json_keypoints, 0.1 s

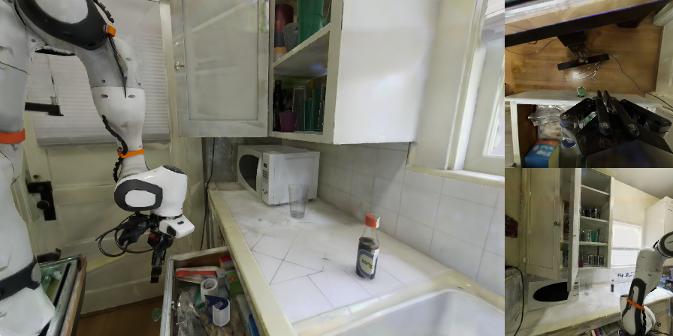R 280 50 -63, -22 7 -97, 28 96 0, 12. Camera 209 -572 390, 56 80 -20, 82 -57 0
{"arm": {"points": [306.7, 41.3, 53.6, 275.7, 34.3, -63.2, 284.7, 64.8, -63.2]}}

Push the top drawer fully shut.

{"arm": {"points": [267.9, 25.1, 50.7, 236.7, 18.0, -66.1, 246.0, 49.2, -65.9]}}
